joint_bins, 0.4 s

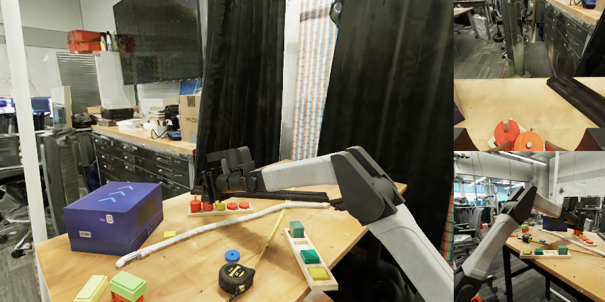R joints 1 133 112 2 0 2, 666 14 54, 95 1 -32, 1 -100 -2, 43. Camera 67 476 393, 72 -66 -23, -68 -73 -2

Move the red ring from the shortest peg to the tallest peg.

127 121 127 130 126 127 151
